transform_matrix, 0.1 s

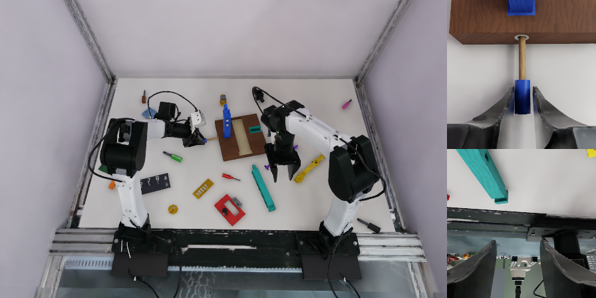R 199 -156 126, -25 -3 -97, 15 -99 0, 46. L 398 127 33, 17 -85 -49, -98 -21 2, 16. Camera -185 27 990, 49 1 -87, 1 -100 -1
right matrix: 0.957 0.148 -0.250 0.199 0.144 -0.989 -0.034 -0.156 -0.252 -0.003 -0.968 0.126; gripper: 0.046
left matrix: 0.124 -0.977 0.175 0.398 -0.478 -0.213 -0.852 0.127 0.870 0.022 -0.493 0.033; gripper: 0.016

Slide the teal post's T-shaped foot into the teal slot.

left matrix: 0.122 -0.977 0.176 0.401 -0.477 -0.213 -0.853 0.120 0.871 0.020 -0.492 0.034; gripper: 0.000
